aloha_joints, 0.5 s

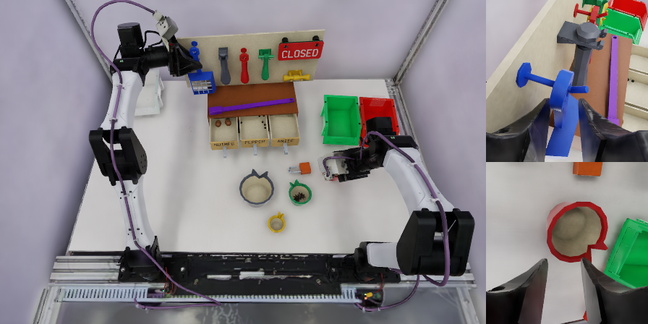R joints -2 76 56 -54 -25 -104, 281 -269 115, 24 42 -88, 92 20 35, 36. L joints 3 130 129 -25 70 20, 559 179 287, 36 -92 -15, -93 -37 7, 28. Camera -166 14 957, 49 3 -87, 1 -100 -3
[0.045, 2.260, 2.250, -0.430, 1.214, 0.356, 0.33, -0.032, 1.329, 0.975, -0.946, -0.431, -1.808, 0.43]

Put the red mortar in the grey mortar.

[0.142, 2.124, 2.093, -0.546, 1.183, 0.466, 0.33, 0.031, 1.434, 1.018, -1.000, -0.293, -1.814, 0.43]
